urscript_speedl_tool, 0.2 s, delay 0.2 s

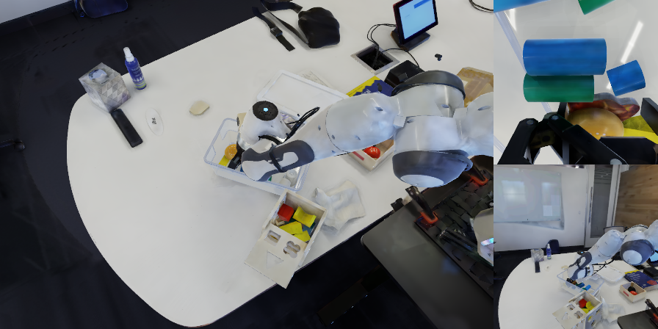R -39 960 622, -23 96 16, -56 0 -83, 85. Camera 968, -1 85 53, 100 1 0

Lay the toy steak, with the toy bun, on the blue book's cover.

speedl(in_tool([0.000, -0.001, -0.002, 0.00, 0.00, 0.00]), a=5)
rq_move(146)
